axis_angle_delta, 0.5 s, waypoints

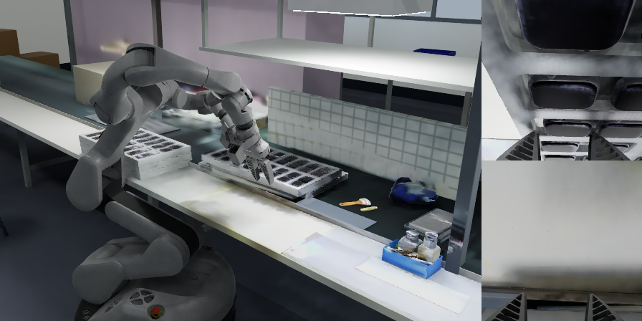R 486 -21 137, 16 39 -91, -92 39 0, 52. L 423 138 123, 69 -30 -66, 40 92 0, 43. Camera 974 -1606 810, -32 88 -34, 94 34 0

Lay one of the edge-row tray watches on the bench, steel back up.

right position: 0.1 0.0 0.0; gripper: 5.4
left position: 0.2 0.1 -0.4; rotation: 0.00 -0.66 0.75 0.4; gripper: 4.3
